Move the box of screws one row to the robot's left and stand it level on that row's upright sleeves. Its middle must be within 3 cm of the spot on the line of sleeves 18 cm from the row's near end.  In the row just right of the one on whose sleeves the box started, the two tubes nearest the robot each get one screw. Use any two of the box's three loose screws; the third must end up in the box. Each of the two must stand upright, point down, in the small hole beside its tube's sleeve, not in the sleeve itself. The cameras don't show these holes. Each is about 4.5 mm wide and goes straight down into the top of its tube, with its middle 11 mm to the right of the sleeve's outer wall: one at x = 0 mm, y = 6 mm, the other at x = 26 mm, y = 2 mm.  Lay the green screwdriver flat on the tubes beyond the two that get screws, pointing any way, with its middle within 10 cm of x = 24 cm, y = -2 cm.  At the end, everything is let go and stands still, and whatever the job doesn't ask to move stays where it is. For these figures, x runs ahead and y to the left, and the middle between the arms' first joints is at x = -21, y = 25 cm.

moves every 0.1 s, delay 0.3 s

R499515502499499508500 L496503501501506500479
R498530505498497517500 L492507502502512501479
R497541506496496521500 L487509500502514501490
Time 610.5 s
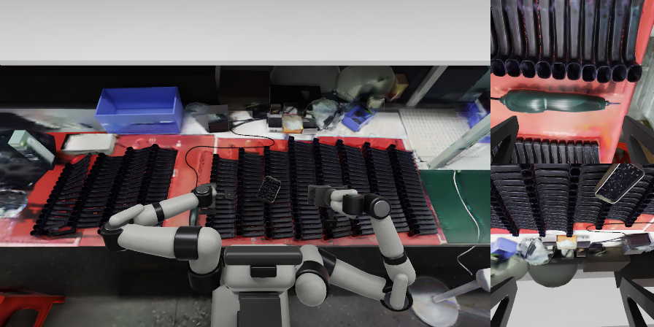C560 R566726348496582557400496499089e608726263 L456780356497600503503503400089e405693299

R495541506497495521500 L485509501503514501500
R491542508498493520500e490534500 L485508501503514502500e501487490
R489540511499491519500e490536508 L486510500502514502500e502488492
R485532514501490515500 L487506505504514501500
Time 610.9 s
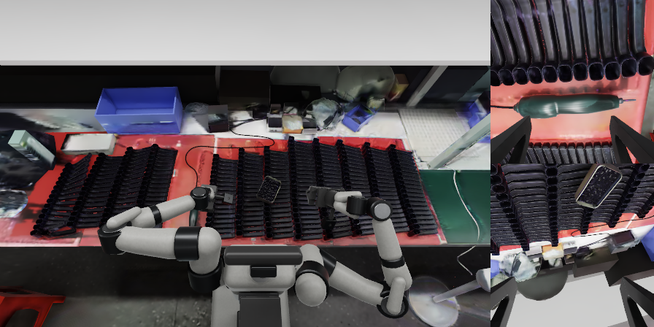C560 R564741351471580553405469495089e606733260 L455782358498600508482508402067e404691297

R483527515502489512500 L489503509505514501500
R478526515501487508500 L485507503503513501500
R478523516502487505500 L486509501503514501500
R477518517502486501500 L486510500503514501500
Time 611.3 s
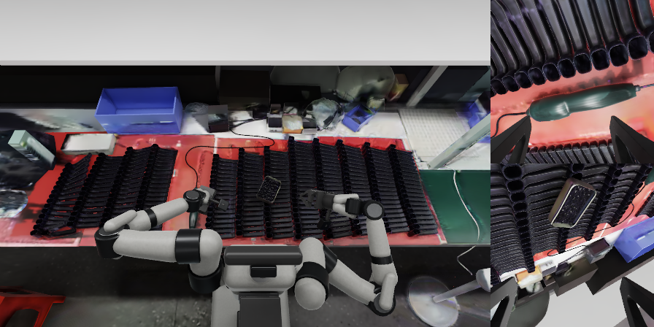C560 R559758356447572545416448484089e603744264 L451785359499599513462512408067e404687293

R475517517502485499500e508492532 L487510500503514501500
R475513519503484496460e516476535 L488511498502514501500
R477513518502484492460 L488511498502514501500
R475509516502483490460 L487511498502514501500
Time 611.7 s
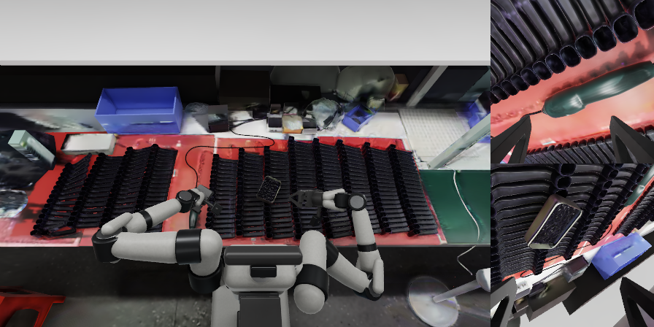C560 R550768361437569535422445470089e601749274 L447787361501598519445516418067e404686291

R479506519503485489466 L487511499502514501500
R479503520503485488482e497473548 L488511499502514501500
R477503520503484487495e489477550 L488510499502514501500
R476501520503482484500 L488510500502514501500
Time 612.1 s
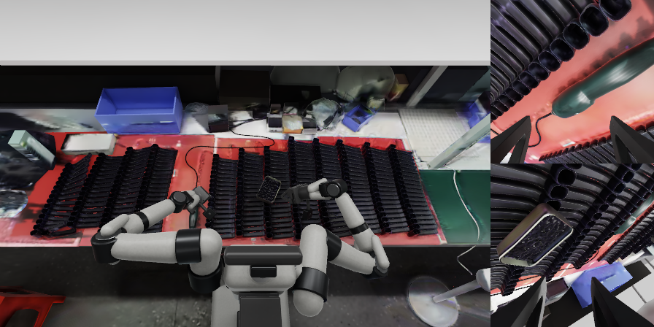C560 R538776367439577519427455449025e604740291 L443790362504597524426519435067e404687290

R475500520503482482500 L489509502503514500500
R472500516502482482500e470474551 L490509502503515500500
R474502513501482480500e468463549 L490510501502515501500
R483504512503483478500 L491510502502515501500
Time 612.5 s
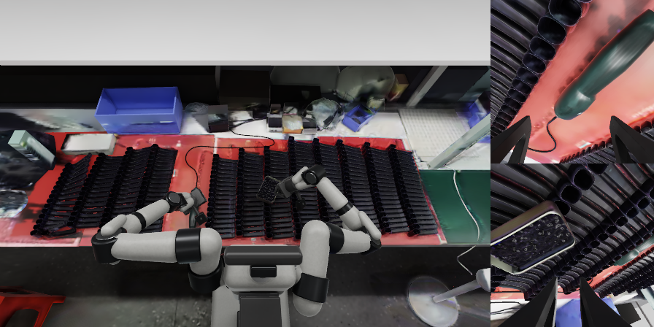C560 R528781373456589507433472431019e597732311 L438794362508596527414520453067e404687291

R486505508503484479500 L492509502503515500500
R495514499502487480500 L492509501503514500500
R503519493502489481500e477479516 L491510500502514500500
R505511498502495489500 L492510501502515500500
